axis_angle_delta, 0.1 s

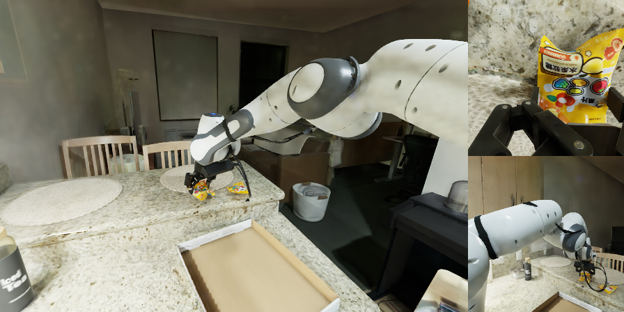R 839 7 145, 28 5 -96, -14 99 1, 81. Camera 101 361 555, 77 -56 -30, -58 -81 2

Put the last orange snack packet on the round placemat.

position: 0.9 -1.4 -1.5; rotation: -0.50 -0.54 -0.68 1.0; gripper: 8.0
